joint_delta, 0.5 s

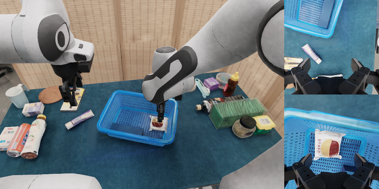R joints 6 5 18 -144 -2 147 76, 417 -58 110, -3 0 -100, -100 9 3, 85. L joints -1 -42 1 -152 1 113 44, 339 253 322, 4 1 -100, -100 -1 -4, 85. Camera -106 46 737, 72 -3 -69, -4 -100 0

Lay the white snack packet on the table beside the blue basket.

R508569475505443575579499
